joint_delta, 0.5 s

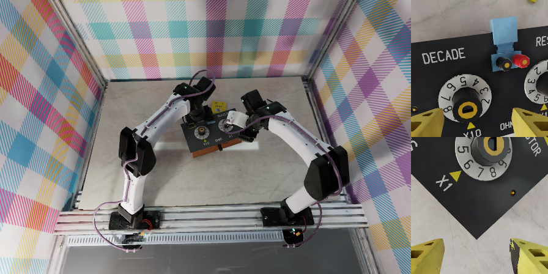R joints 26 90 76 -54 1 -46, 328 -152 155, 34 13 -93, 90 -33 28, 56. L joints -38 117 115 -72 -1 -50, 361 30 164, 21 -15 -97, 19 -96 19, 55. Camera -162 21 959, 49 -1 -87, -2 -100 -1

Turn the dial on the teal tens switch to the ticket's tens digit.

R483408416602479578501 L492593598383501444501
